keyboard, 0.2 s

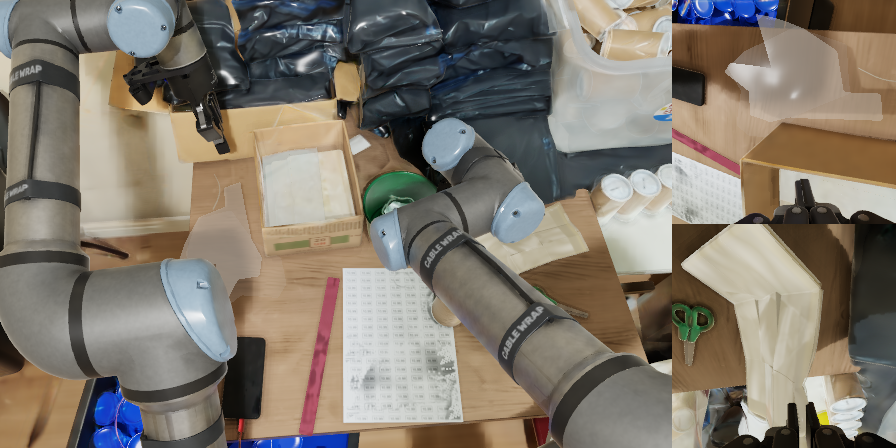R 354 838 479, 64 76 8, -2 -9 100, 9. L -203 764 568, 23 91 -34, -14 38 91, 0. Camera 996, 0 88 47, 100 0 0

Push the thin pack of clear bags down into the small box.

R> d20 f22 w15 i1 q4 j8 x8
